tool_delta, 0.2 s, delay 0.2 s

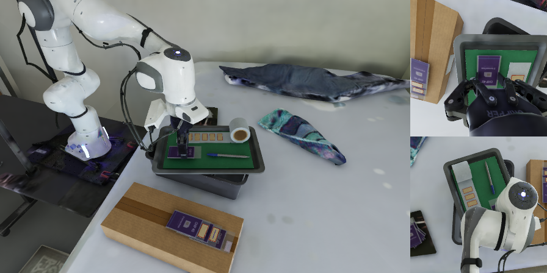R -69 569 611, -1 100 0, -1 0 100, 56. Camera 714, 0 64 77, 100 0 0

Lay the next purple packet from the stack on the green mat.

R499502507500499500484
